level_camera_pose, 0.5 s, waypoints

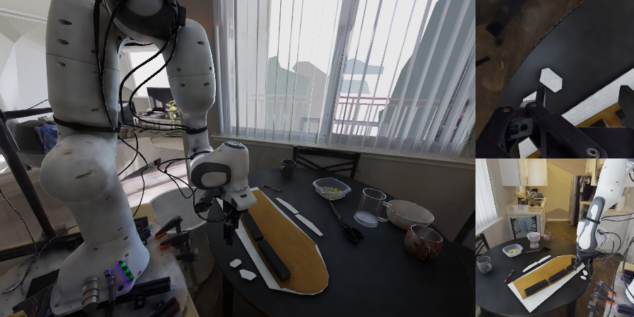R -16 525 529, -3 100 -1, 24 2 97, 77. Camera 627, 0 39 92, 100 0 0
R496631382497600499524502597077

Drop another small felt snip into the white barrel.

R508646361500600500534500594077
